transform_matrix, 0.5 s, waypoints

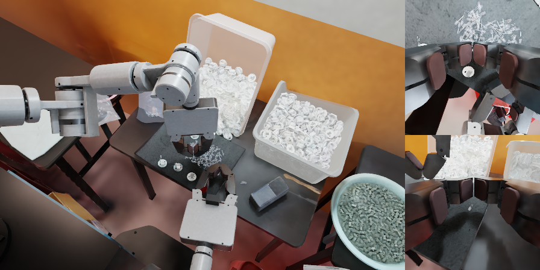R 472 -104 63, 93 30 -20, 31 -95 5, 12. L 471 5 61, -1 0 -100, 53 -85 0, 12. Camera 75 -252 932, 47 26 -85, 49 -87 0
right matrix: 0.178 0.311 0.933 0.472 0.107 -0.949 0.296 -0.104 0.978 0.048 -0.202 0.063; gripper: 0.012
left matrix: 0.847 0.531 -0.005 0.471 0.531 -0.847 -0.004 0.005 -0.007 0.001 -1.000 0.061; gripper: 0.012

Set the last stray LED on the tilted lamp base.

right matrix: 0.183 0.315 0.931 0.470 0.107 -0.948 0.299 -0.102 0.977 0.045 -0.207 0.054
left matrix: 0.847 0.532 -0.006 0.471 0.532 -0.847 -0.004 0.005 -0.007 0.001 -1.000 0.061
